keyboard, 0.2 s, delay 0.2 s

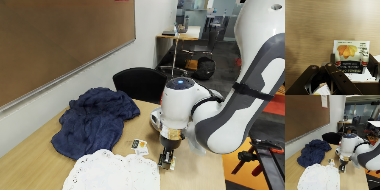R 99 516 310, 0 100 -2, -28 -2 -96, 54. Camera 566, 0 56 83, 100 -1 0

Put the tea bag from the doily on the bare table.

> d27 s1 q2
